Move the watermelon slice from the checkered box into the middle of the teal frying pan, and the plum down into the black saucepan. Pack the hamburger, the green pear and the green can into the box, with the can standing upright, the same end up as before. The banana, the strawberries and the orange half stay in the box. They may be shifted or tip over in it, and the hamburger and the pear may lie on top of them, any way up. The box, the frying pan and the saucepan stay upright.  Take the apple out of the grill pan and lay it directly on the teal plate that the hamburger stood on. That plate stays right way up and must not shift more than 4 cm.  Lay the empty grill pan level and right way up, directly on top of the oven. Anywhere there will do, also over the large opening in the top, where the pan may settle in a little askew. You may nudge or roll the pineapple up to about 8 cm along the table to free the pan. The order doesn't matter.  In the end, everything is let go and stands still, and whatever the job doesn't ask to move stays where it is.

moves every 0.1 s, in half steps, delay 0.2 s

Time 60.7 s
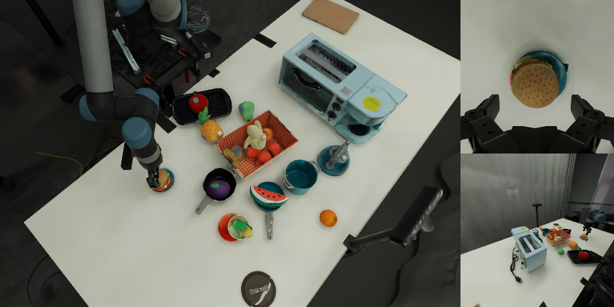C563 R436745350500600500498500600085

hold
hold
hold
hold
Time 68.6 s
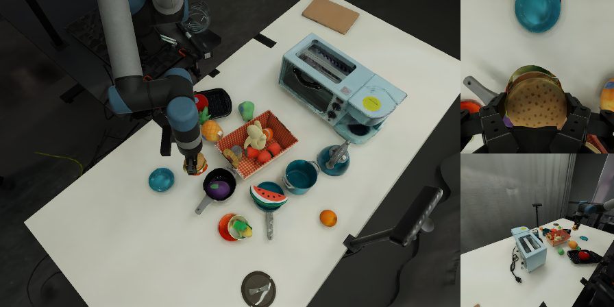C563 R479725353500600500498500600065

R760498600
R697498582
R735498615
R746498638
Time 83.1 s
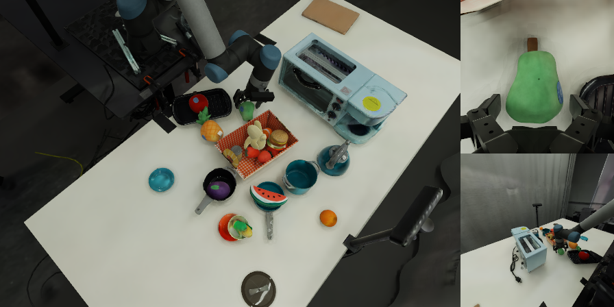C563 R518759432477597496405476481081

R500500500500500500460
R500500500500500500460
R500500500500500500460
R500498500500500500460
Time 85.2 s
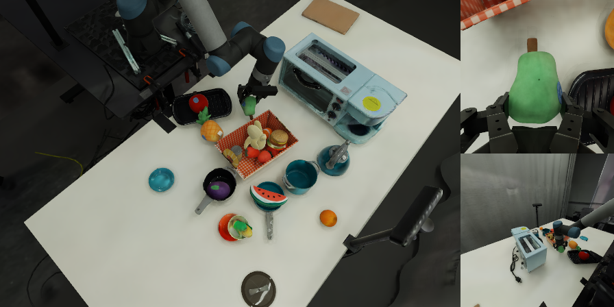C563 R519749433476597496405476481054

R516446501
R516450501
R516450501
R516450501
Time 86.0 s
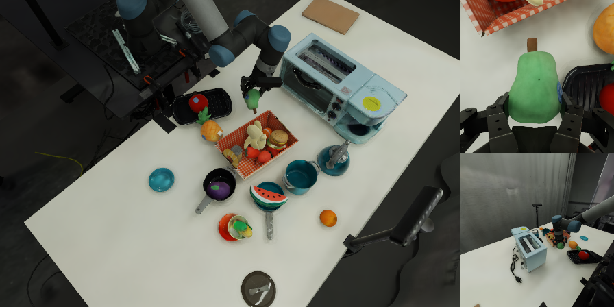C563 R522738433476597496405476481054

R516450501
R512462503
R510472502
R508482502
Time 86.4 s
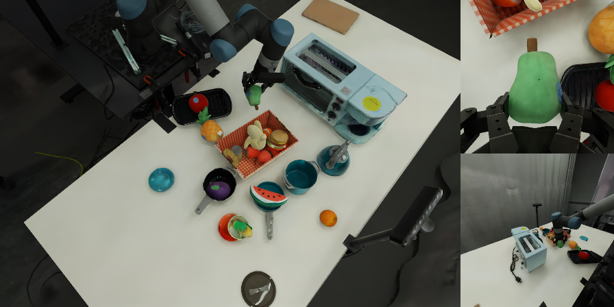C563 R523732434476597496405476481054

R506488499
R506492499
R506492499
R504494499
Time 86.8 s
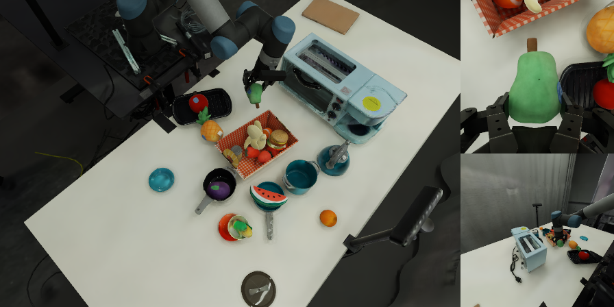C563 R524731434476597496405476481054

R504496501
hold
hold
hold
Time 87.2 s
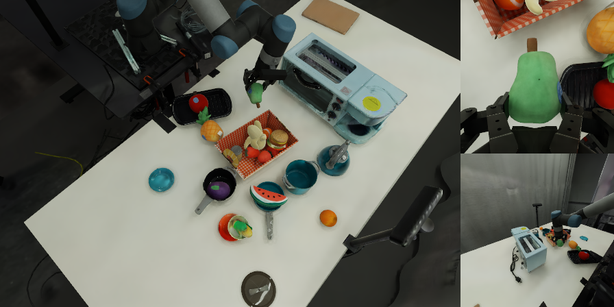C563 R524730434476597496405476481054

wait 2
R498500498
R500500492500496498490
R502500482502490498490
R505498470505482497490
R507498459509474498490
R508498446511468496490
R508498434513460497490
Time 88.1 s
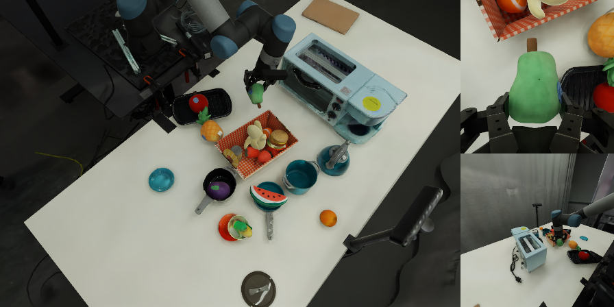C563 R525729432478597495406477476054

R507498424515454495490
R507496413516448493490
R505496405516444493490
R504496397516440491490
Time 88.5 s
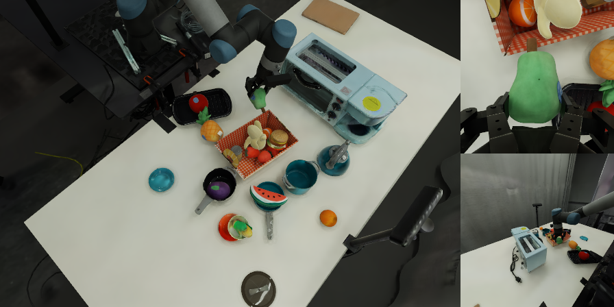C563 R526728424481598497411481459054

R502496390516436491490
R499496385514432491490
R495494382514430491490
R492494379512428490490
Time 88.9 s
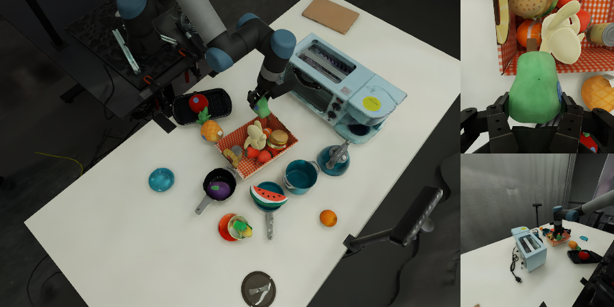C563 R527727411485599499423488437054

R488494379513428488490
R484494378511430488490
R479496381508430490490
R477496382506432489490
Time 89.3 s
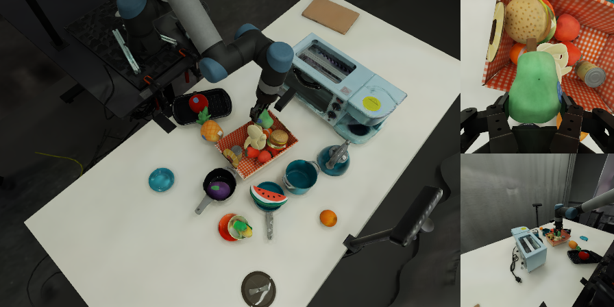C563 R527725397490600500445494417054

R476496388506436491490
R474496394504438491490
R474498402504444491490
R474498412504448493490
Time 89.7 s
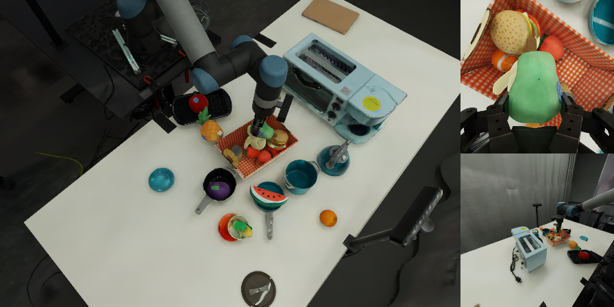C563 R524723381496600500473499404054

R476500423502454492490
R477500436501462494490
R481502449501470496490
R484504462500478498490
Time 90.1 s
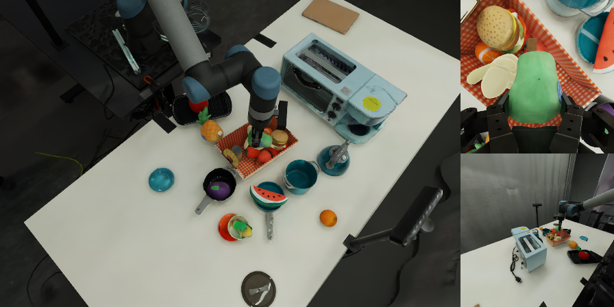C563 R522722372499600500491500400054

R489506475502486498490
R493508486502492500490
R495510493
R497510497
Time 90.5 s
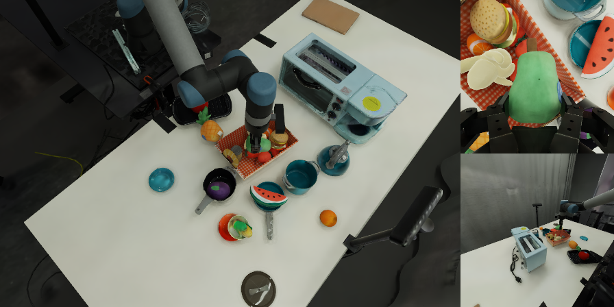C563 R520722368500600500500500400054

R496510499
R496508499
R496506499
R498504500
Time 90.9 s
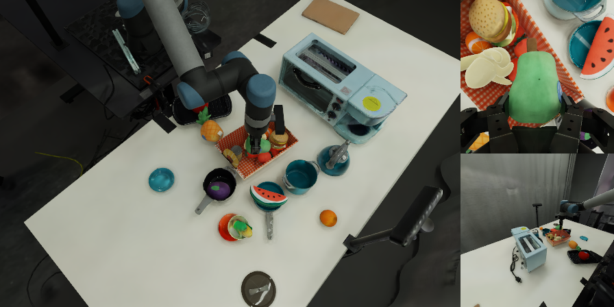C563 R520722368500600500500500400054

hold
hold
hold
hold
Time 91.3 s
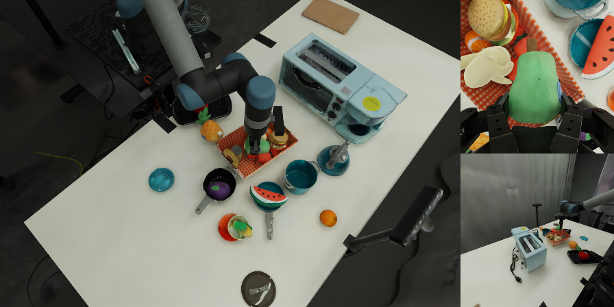C563 R520723367500600500500500400054

hold
R500510500
R502522500
R502534500
R502544500
R502548500
R500552502
R500552502
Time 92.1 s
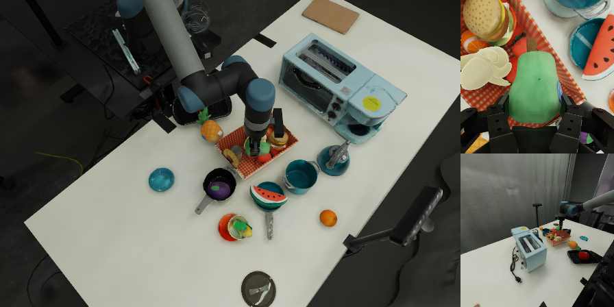C563 R520727367500600500500500400054

R500554502
R500544502
R500544502
R500544502
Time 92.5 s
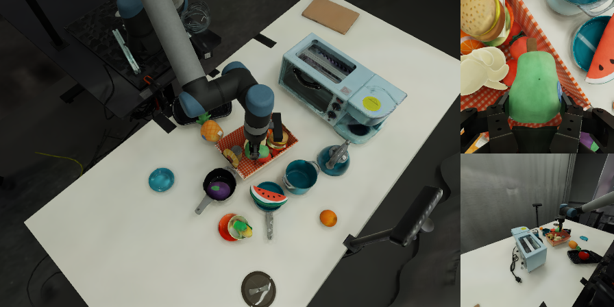C563 R520732367500600500500500400054

R499548504
R499550504
R499544504
R499544504
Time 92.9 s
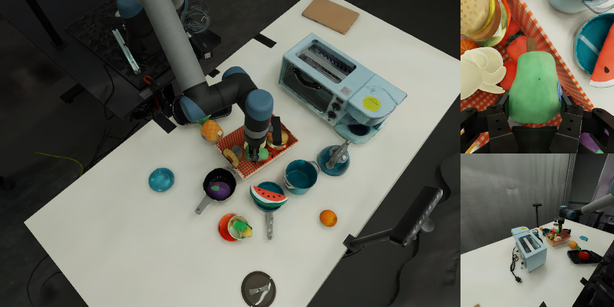C563 R520737367500600500500500400054

R499546504
R499548504
R500552502
R500544502
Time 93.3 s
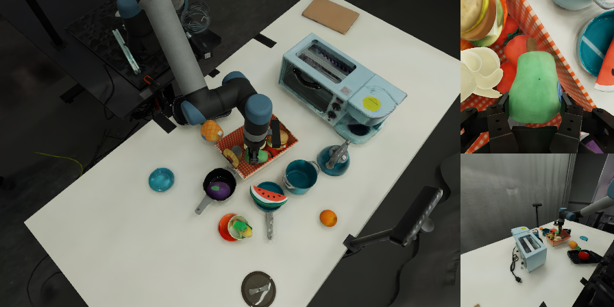C563 R520742367500600500500500400054

R499538504
R499530504
R499522504
R499514504
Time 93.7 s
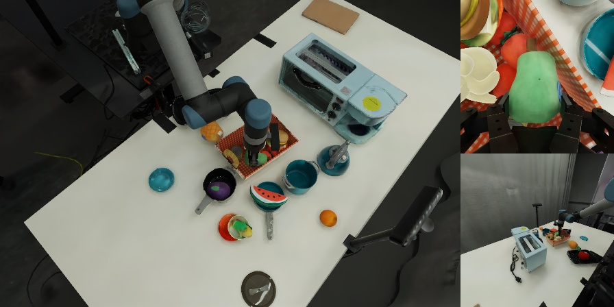C563 R520747367500600500500500400054

R499510504500500498519
R499508504500500500519
R499506504500500500519
R499506504500500500519
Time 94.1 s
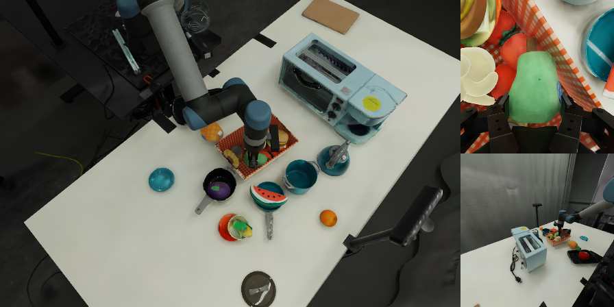C563 R520748367500600500500500400055

R499504504500500500517
hold
hold
hold
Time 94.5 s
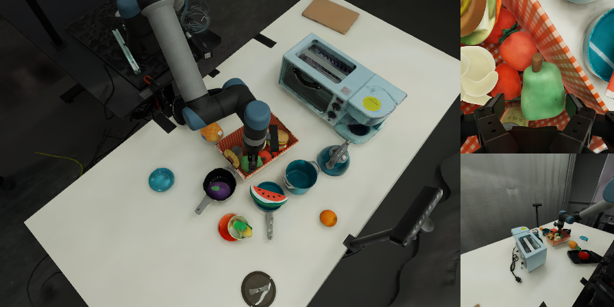C563 R520749367500600500500500400072

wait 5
R500486498
R500474498
R500462498
R502452498
R503446497
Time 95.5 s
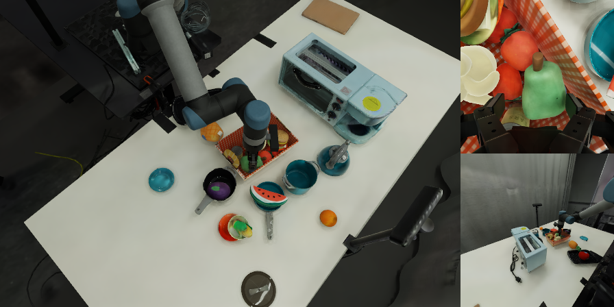C563 R520748368500600500500500400072

R503444497
R501446496
R500446498500500500512
R500446498500500500512
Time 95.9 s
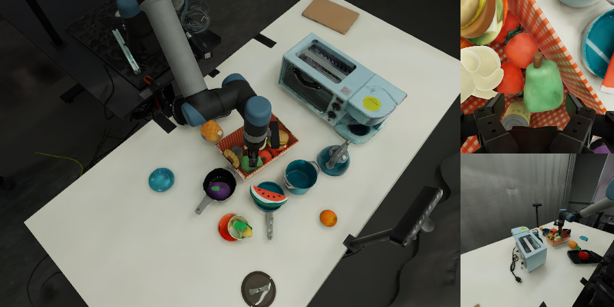C563 R520743368500600500500500400072

R500444498500500500512
R501444496498500498512
R501442496
R501442496
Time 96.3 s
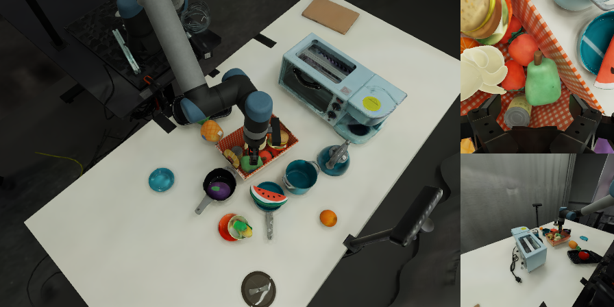C563 R520737368500600501500501400084

R501446496
R501458496
R501470496
R499480496
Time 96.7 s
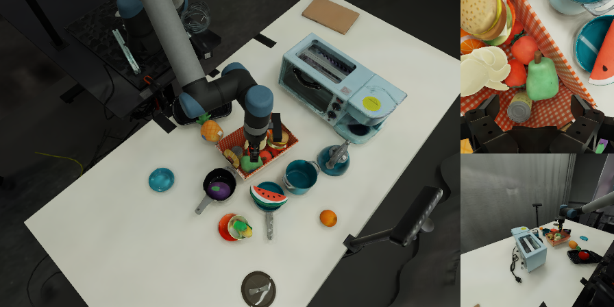C563 R520731368500600500500500400084

R499486496
R499490496
R498494498
hold
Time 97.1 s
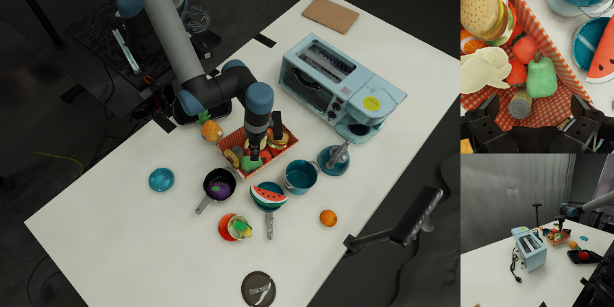C563 R520729368501600500500500400084

hold
hold
hold
hold
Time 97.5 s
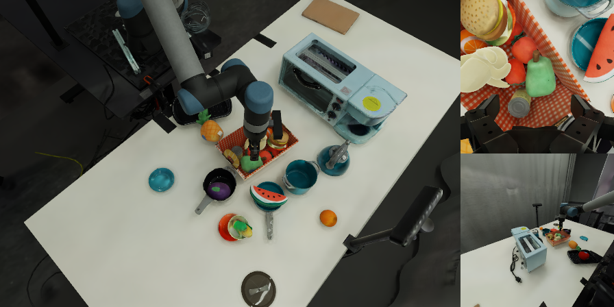C563 R520729367501600500500500400084

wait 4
R497504505502502502500
R487504513502510502500
R469508530502522502500
R448510550500538500500
R425512570500552500500
R406514592500566500500
R389518613500578500500
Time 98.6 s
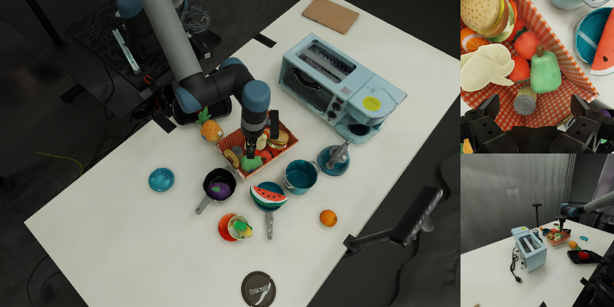C563 R516730371500600500490500401084

R374522634500588500500
R366526655500596500500
R360528670500600500500
R358532682500604500500
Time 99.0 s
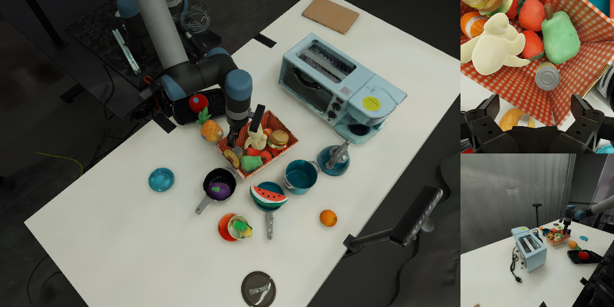C563 R502733385500600500458500409084

R360534688500602500500
R368534690500600500500
R377534686500594500500
R390532674500586500500
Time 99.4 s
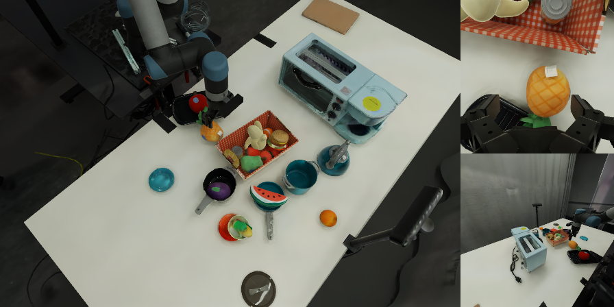C563 R485737407500600500424500435084

R406528655500574500500
R425524629500560500500
R446516595498544500500
R466510560498528500500
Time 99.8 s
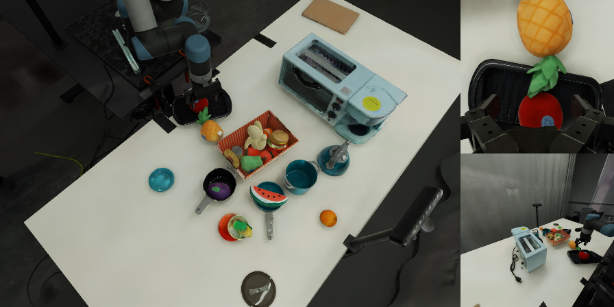C563 R472741428500600501407500464084

R480506535498516500500
R490502516500508500500
R494500507
hold
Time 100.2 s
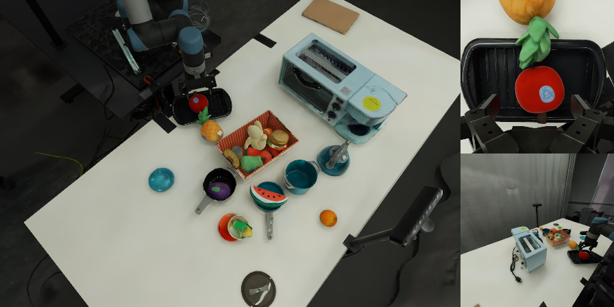C563 R468742435500600500403500475084

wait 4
R494510501
R487520501
R485524501
R487532501
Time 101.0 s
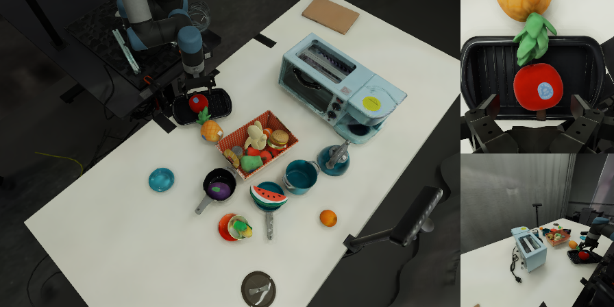C563 R468742435500600500403500476084

R491538502
R496544501
R498548502
R498544502
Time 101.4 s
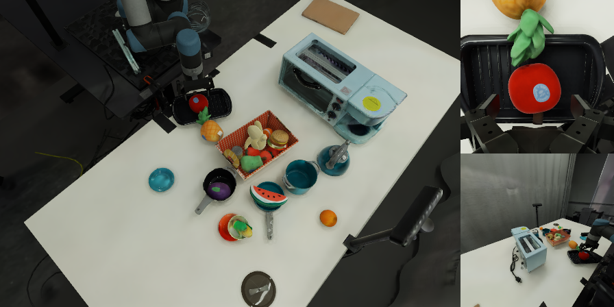C563 R466746435500600500403500476084

R500544502
R500546502
R500548502
R500550502
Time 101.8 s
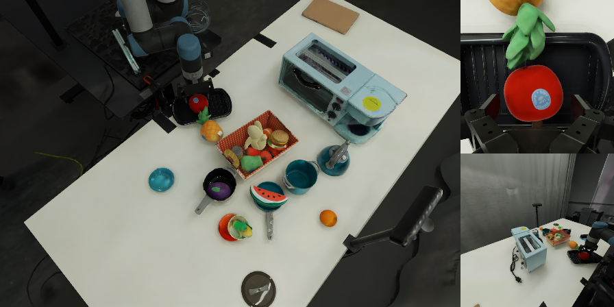C563 R466751435500600500403500476084

R500544502
R500536502
R500530502
R500520500
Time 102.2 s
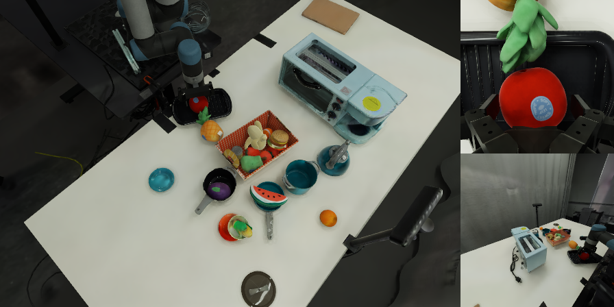C563 R466757436500600500403500476084

R500514500
R500508500500500500460
R500506502500500500460
R500504500500500500460
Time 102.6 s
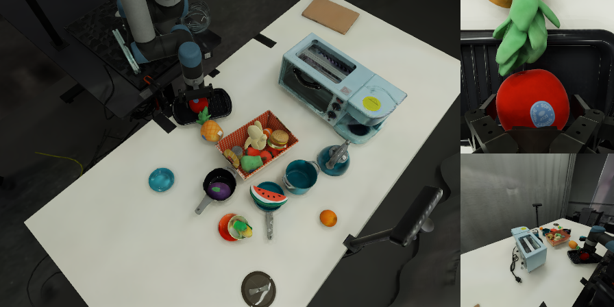C563 R466758436500600500403500476084

hold
R500502502500500500460
R500502502500500500460
R500502502500500500460
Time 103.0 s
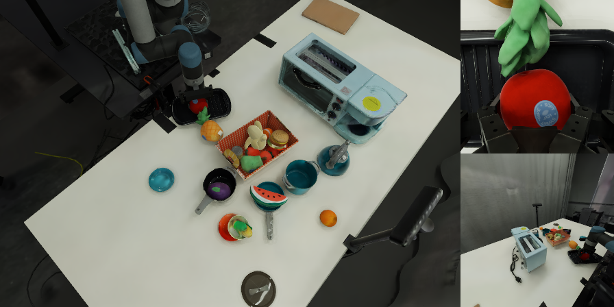C563 R466759435500600500403500476067

R500502502500500500460
hold
hold
hold
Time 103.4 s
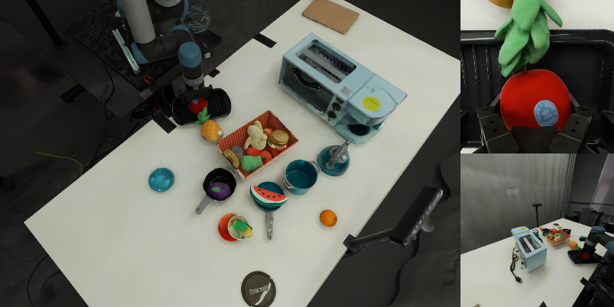C563 R466759435501600499403500476067

hold
R500488502
R500476502
R500466502
R500456502
R500452500
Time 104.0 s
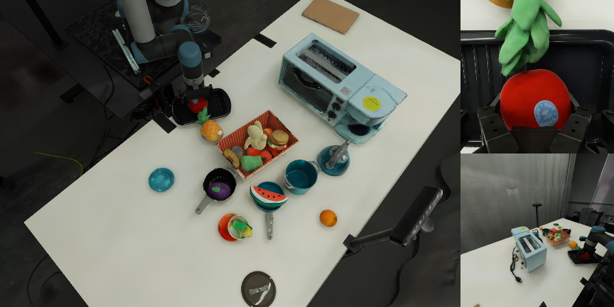C563 R466757436500600500403500476067

R500448498
R500446498
R501446496
R503454497
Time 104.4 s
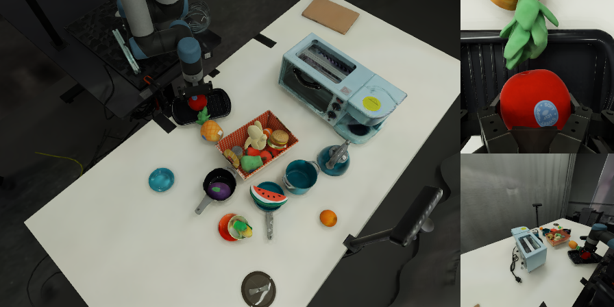C563 R466752436500600500403500476067

R503454497
R503454497
R503450497
R503448497
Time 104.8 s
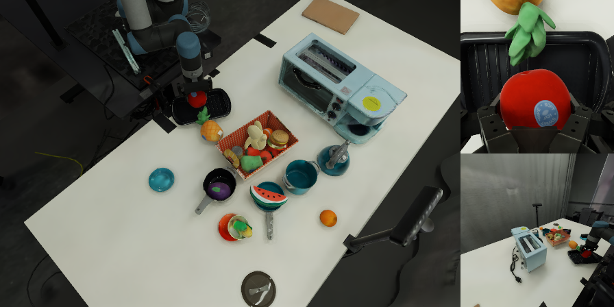C563 R466747436500600500403500476067

R503446497
R502446498
R502446498
R500444498
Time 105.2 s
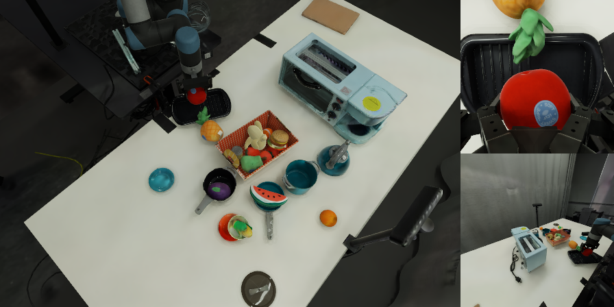C563 R466741436500600500403500476067

R502454498
R502466498
R502476498
R502486498
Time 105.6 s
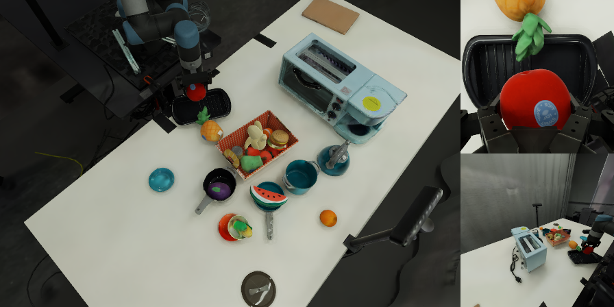C563 R466736436500600500403500476067

R502490498
R502492498
R503494497
R501494496
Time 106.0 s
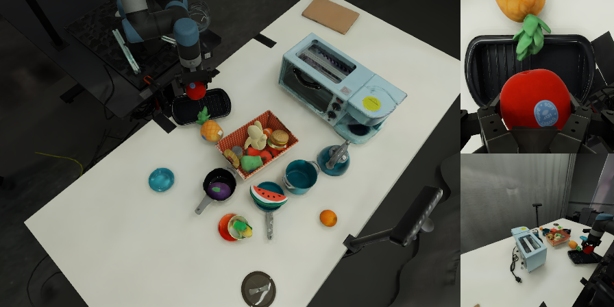C563 R466735436500600500403500476067

R500496498
hold
hold
hold
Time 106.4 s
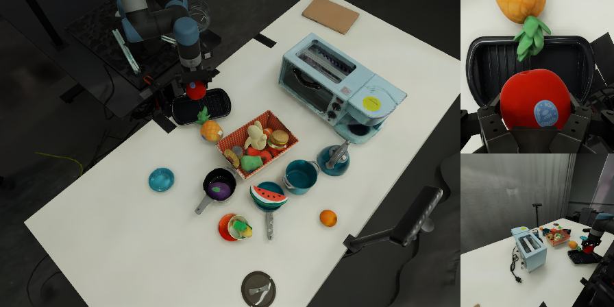C563 R466734436500600500403500476067

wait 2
R500500480500506500490
R496500425500520500490
R487502346500542500490
R465512259502568500490
R467512288502560500490
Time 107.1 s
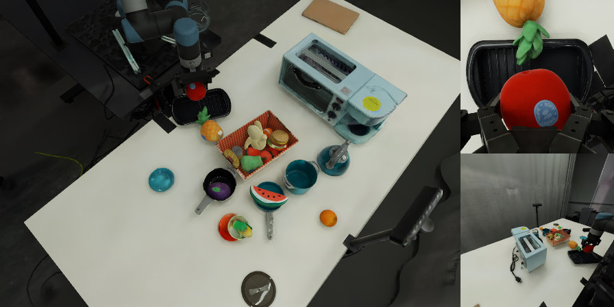C563 R466734431500600499402500481067

R437528236502576500490
R445526302502556500490
R413544255502570500490
R426538314500554500490
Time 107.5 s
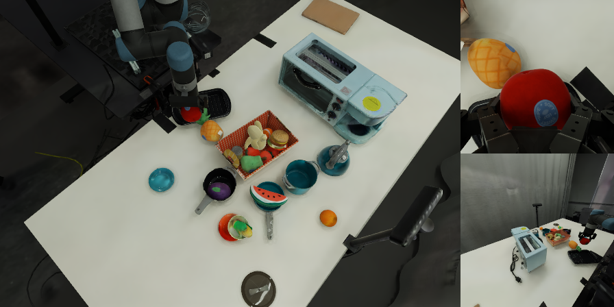C563 R461735402500600500400500509067

R394556276500568500490
R368572264500574500490
R386562311502560500490
R380568322502558500490
